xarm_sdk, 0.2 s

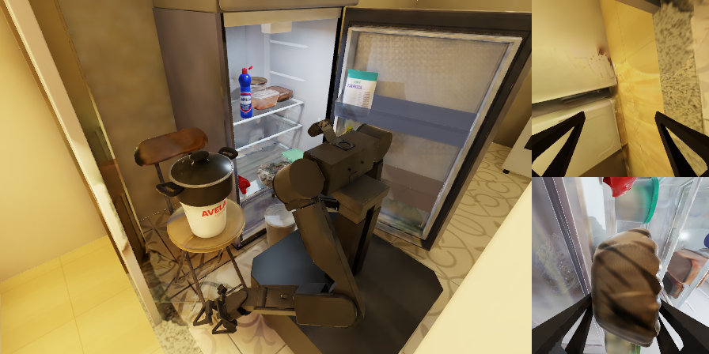R 421 -111 396, 99 -11 -3, 3 2 100, 71. L 40 558 298, 32 80 -50, -19 -47 -86, 99. Camera -443 701 1224, 63 -53 -56, -64 -77 0
right.set_servo_cartesian([420.8, -110.6, 396.0, 91.4, 1.3, 83.8])
right.set_gripper_position(606)
left.set_servo_cartesian([39.7, 558.4, 298.2, -120.2, -0.2, -22.0])
left.set_gripper_position(842)

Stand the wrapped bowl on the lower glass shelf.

right.set_servo_cartesian([414.8, -98.3, 424.1, 90.6, 0.8, 84.4])
right.set_gripper_position(258)
left.set_gripper_position(847)
